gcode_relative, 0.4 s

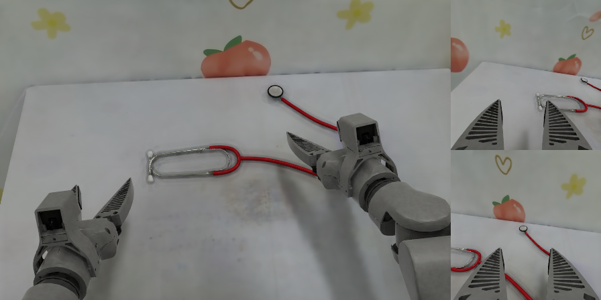R 537 -227 99, 84 17 -52, 20 -98 0, 91. L 440 166 100, 87 -7 -49, 0 -99 14, 86. Camera 31 -21 828, 55 -4 -84, -7 -100 0

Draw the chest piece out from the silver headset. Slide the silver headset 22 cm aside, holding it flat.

T1 G91 G1 X102.6 Y20.0 Z-30.5 A-0.8 B4.5 C7.6 S75.8
T2 G91 G1 X50.0 Y-49.4 Z-32.8 A5.0 B3.8 C-4.4 S65.8
